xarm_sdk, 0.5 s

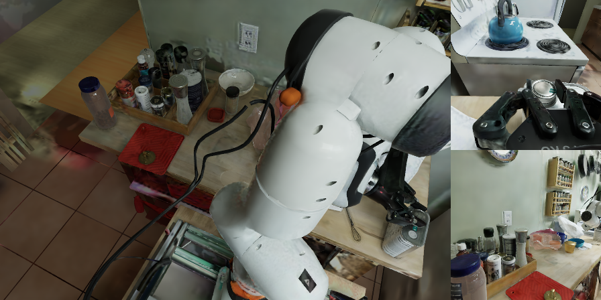R 325 -342 120, -3 -93 -36, -100 1 3, 43. Camera -193 -16 878, 53 25 -81, 43 -90 0
arm.set_servo_cartesian([325.1, -342.0, 120.5, 174.5, -68.9, -85.7])
arm.set_gripper_position(414)

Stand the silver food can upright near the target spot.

arm.set_servo_cartesian([330.1, -345.8, 119.3, 179.8, -69.8, -90.2])
arm.set_gripper_position(196)
